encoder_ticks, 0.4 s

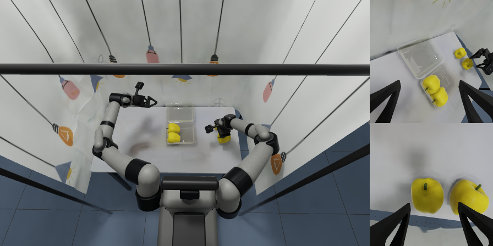R joints -80 39 -98 -81 11 15 -49, 458 -199 98, 4 -2 -100, 96 27 3, 73. L joints -55 49 -38 -71 66 50 -46, 572 238 256, 37 -71 -60, -49 -70 52, 88. Camera -157 3 1252, 51 2 -86, 3 -100 -1
1142,2489,932,1126,2170,2223,1486,73,1418,2606,1611,1243,2799,2618,1523,88

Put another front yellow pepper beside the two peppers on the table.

1120,2474,945,1055,2235,2311,1500,74,1418,2606,1611,1243,2799,2618,1523,90
